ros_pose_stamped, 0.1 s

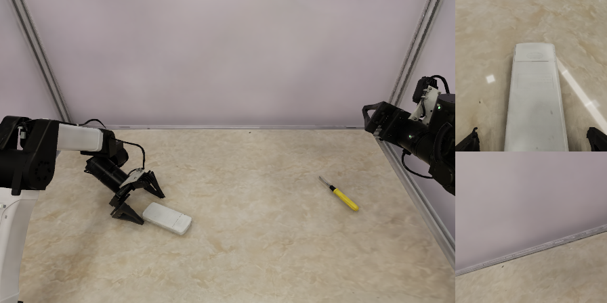R 403 -353 283, 97 15 -21, 5 -90 -43, 90. L 355 207 25, -33 -75 -58, -91 41 0, 90. Camera -174 -3 670, 76 0 -65, 0 -100 0
right_pose: {position: {x: 0.4030, y: -0.3530, z: 0.2831}, orientation: {x: -0.768, y: 0.116, z: -0.602, w: 0.187}}
right_gripper: {position: 0.0900}
left_pose: {position: {x: 0.3549, y: 0.2065, z: 0.0254}, orientation: {x: 0.483, y: -0.744, z: 0.251, w: 0.387}}
left_gripper: {position: 0.0900}

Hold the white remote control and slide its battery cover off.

right_pose: {position: {x: 0.4030, y: -0.3530, z: 0.2832}, orientation: {x: -0.768, y: 0.116, z: -0.602, w: 0.187}}
left_pose: {position: {x: 0.3511, y: 0.2034, z: 0.0123}, orientation: {x: 0.488, y: -0.737, z: 0.254, w: 0.394}}
